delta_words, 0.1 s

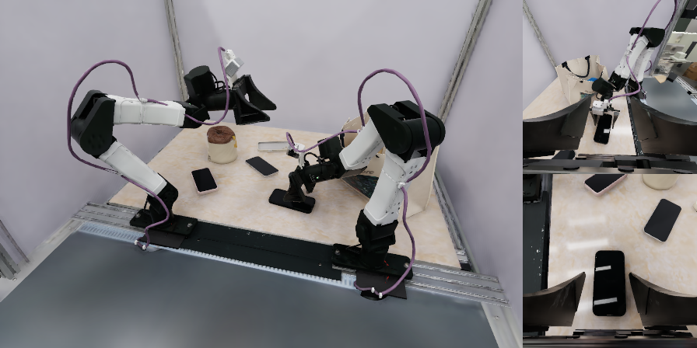R 95 611 781, -82 48 33, 38 2 92, 86. L 19 324 769, 96 -16 -23, -24 -2 -97, 79. Camera 668, 0 57 82, 100 0 0

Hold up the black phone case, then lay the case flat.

L left 1 tipaway 0 close 1
